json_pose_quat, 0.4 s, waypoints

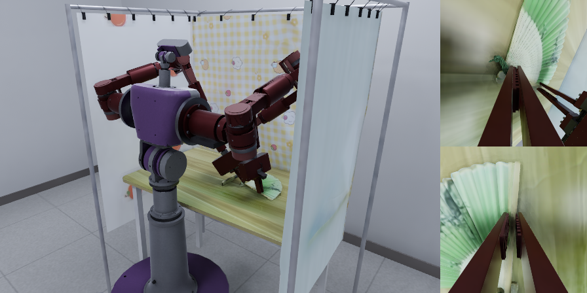R 357 -231 25, 4 -26 -96, -99 12 -7, 7. L 385 -113 32, 20 -57 -80, 28 -74 60, 0. Camera -810 -966 741, 72 60 -34, 64 -77 0
{"right": {"position": [0.357, -0.231, 0.025], "rotation": [0.073, 0.652, -0.746, 0.111], "gripper": 0.007}, "left": {"position": [0.385, -0.113, 0.032], "rotation": [0.315, 0.933, 0.169, 0.051], "gripper": 0.000}}

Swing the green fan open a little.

{"right": {"position": [0.361, -0.231, 0.024], "rotation": [0.069, 0.671, -0.729, 0.114], "gripper": 0.002}}
